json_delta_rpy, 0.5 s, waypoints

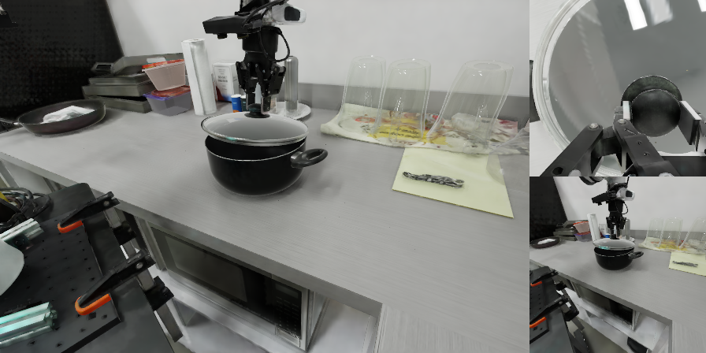R 547 19 172, -16 -1 -99, -5 100 -1, 45. Camera 186 -443 359, 52 66 -54, 76 -65 -6

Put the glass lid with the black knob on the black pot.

{"arm": {"position": {"x": 3.9, "y": 1.5, "z": -14.1}, "rotation": {"roll": 0.4, "pitch": -0.9, "yaw": -0.5}, "grip": 0.06}}
